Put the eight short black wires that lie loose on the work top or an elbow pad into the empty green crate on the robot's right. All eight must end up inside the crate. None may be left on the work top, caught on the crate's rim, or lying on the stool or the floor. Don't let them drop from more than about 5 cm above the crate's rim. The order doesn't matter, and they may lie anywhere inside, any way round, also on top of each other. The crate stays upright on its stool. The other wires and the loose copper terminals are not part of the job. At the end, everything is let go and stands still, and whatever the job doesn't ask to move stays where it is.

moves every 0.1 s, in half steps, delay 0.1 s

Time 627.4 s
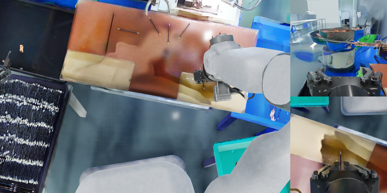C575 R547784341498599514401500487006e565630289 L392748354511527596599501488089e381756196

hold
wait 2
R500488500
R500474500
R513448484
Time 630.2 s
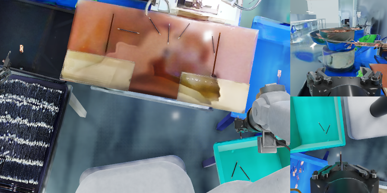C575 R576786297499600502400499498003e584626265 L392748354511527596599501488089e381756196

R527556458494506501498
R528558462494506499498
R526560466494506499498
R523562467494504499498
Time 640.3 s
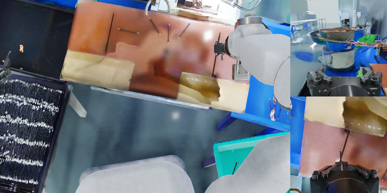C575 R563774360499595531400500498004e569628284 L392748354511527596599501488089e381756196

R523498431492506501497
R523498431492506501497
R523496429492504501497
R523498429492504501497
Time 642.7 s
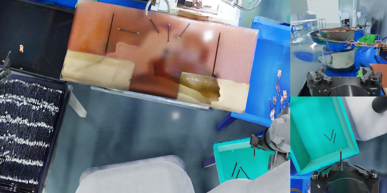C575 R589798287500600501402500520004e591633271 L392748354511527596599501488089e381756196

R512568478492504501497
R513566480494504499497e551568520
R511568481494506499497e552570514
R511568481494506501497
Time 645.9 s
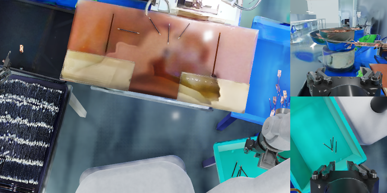C575 R589809284500600492406503534028e601645275 L392748354511527596599501488089e381756196

R473392540507506497500
R474392547509506497500
R467400556509506497500
R463406567509506497500
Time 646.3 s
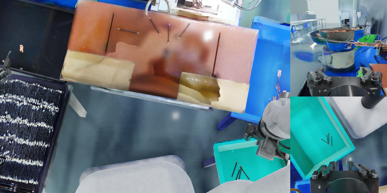C575 R584787293501600496408503540028e586627266 L392748354511527596599501488089e381756196

R460424577507504497500
R460436587509504495500e433470500
R463458579507504497500e445482518
R467476568505502497500
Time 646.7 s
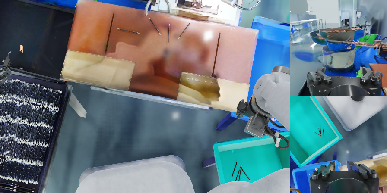C575 R574772310503600501410502544028e572619262 L392748354511527596599501488089e381756196

R470484562505502497500
R468490564505504497500
R467496566505504497500
R469498566e492512535
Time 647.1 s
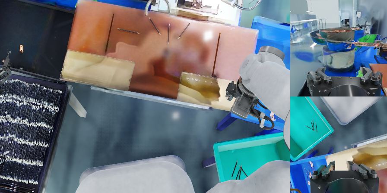C575 R567770322505600504412502547028e565619269 L392748354511527596599501488089e381756196

R469502566505502497500e500516536
R465506569506504499500
R463508565504504499500
R467506566505504497500
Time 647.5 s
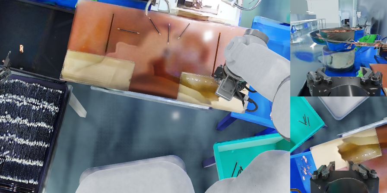C575 R561770333506600506413502549028e563621276 L392748354511527596599501488089e381756196

R467506568505504497500e493522541
R465508567505504497500e504526539
R463508567506504499500
R463506567506502499500
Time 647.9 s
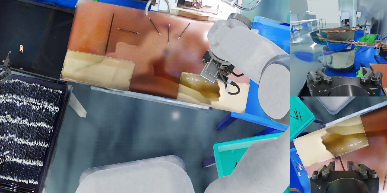C575 R553772348508599509415502552028e560626285 L392748354511527596599501488089e381756196

R465506565504504499500
R465508567504504499500e496530540
R467508568505504497500e504534541
R463508567504504499500
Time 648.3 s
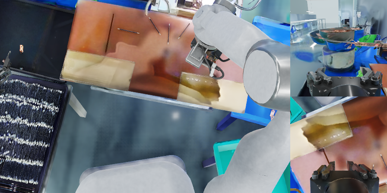C575 R546774360510599512416502555028e557631293 L392748354511527596599501488089e381756196

R461506569506504499500
R465506567506504499500
R468504560504502499500e501534533
R479502541e516530525
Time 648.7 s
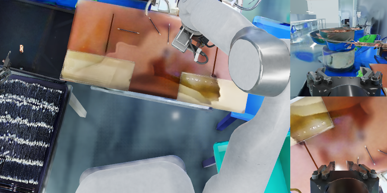C575 R539775373512598514418501557028e554637300 L392748354511527596599501488089e381756196

R480502535502502500500
R483504532502504498500
R483504530
R488502524e514520514
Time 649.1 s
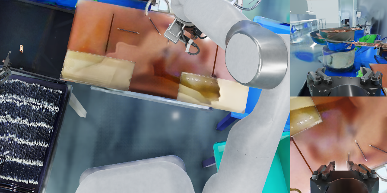C575 R536776379512598515419501558028e555642304 L392748354511527596599501488089e381756196

R491502519502500500500e522520512
R489502517
R490502515502502498500
R492500515
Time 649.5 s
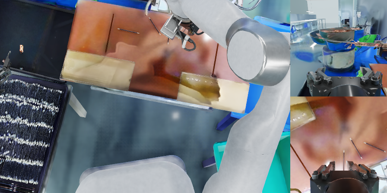C575 R534776382513598516419500559028e556645306 L392748354511527596599501488089e381756196

R492500513e511516510
R494500511e519516509
R497502508
R497500504
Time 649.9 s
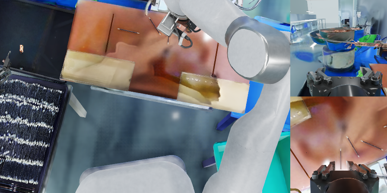C575 R533777384513598516419501559028e557647307 L392748354511527596599501488089e381756196

hold
hold
R498518498500500500489
R495538493500500500489
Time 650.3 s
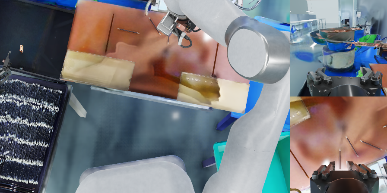C575 R533777384513598517419500559027e557647308 L392748354511527596599501488089e381756196

R495544491500500500492
R497536493
R500524498e513520510
R500516498e515518508
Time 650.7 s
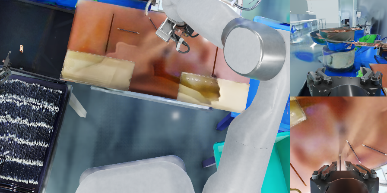C575 R532784383513598517419500559018e556650310 L392748354511527596599501488089e381756196

R498506500500500500483
R498504500500500500483
R500502500500500500491
hold
